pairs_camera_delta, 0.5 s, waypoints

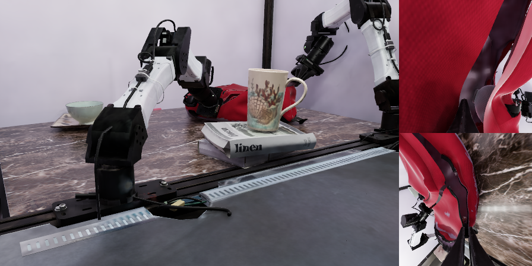R 362 -188 1322, -59 81 2, 80 58 15, 9. L 68 -75 1248, 41 36 84, 31 -92 24, 0. Camera 269, -1 -97 -25

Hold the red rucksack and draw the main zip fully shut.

R: position x=+1 y=+1 z=+8 rotation rx=+1.0 ry=+1.2 rz=-0.1 grip=-9 | L: position x=-13 y=+12 z=+0 rotation rx=-2.5 ry=-1.6 rz=+0.6
